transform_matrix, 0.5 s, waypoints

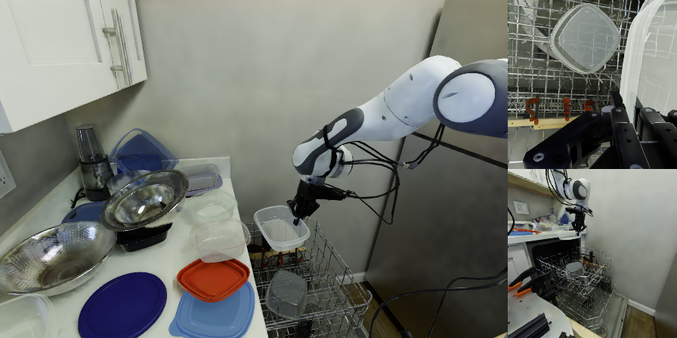R 582 149 -1, -3 22 -97, -5 97 22, 10. Camera -81 528 551, 87 -27 -42, -29 -96 2
matrix: -0.998 -0.052 -0.035 0.582 -0.058 0.973 0.222 0.149 0.022 0.224 -0.974 -0.001; gripper: 0.010

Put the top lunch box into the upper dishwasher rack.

matrix: -0.998 -0.057 -0.013 0.603 -0.058 0.973 0.224 0.150 0.000 0.224 -0.975 -0.182; gripper: 0.000
